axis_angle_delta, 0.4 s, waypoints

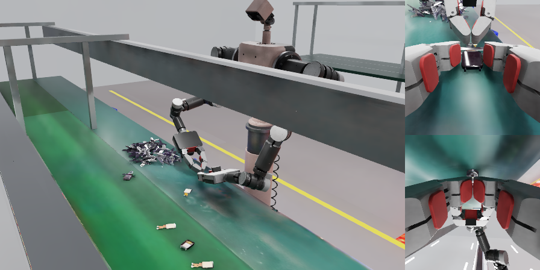R 318 -77 23, 1 86 -52, -100 2 1, 10. L 316 -30 24, -4 -93 -37, -100 6 -2, 37. Base. Camera 1089 1456 855, -43 -84 -34, -89 45 0

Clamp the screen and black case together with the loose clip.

right position: -0.1 -0.1 -0.2; rotation: -0.91 0.02 0.41 0.7; gripper: 0.9
left position: 0.1 -0.2 0.0; gripper: 3.7
base: 0.0 0.0 0.0
